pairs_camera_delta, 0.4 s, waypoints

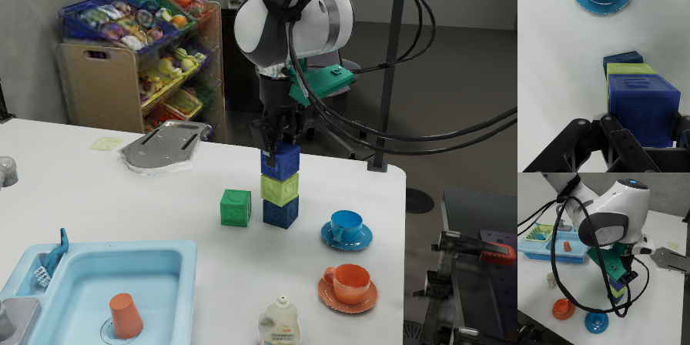R 40 -29 905, 1 86 50, -65 39 -65, 46. Camera 569, 0 -87 -50

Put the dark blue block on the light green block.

position x=+2 y=+1 z=+0 rotation rx=-0.3 ry=-0.1 rz=-0.3 grip=-41
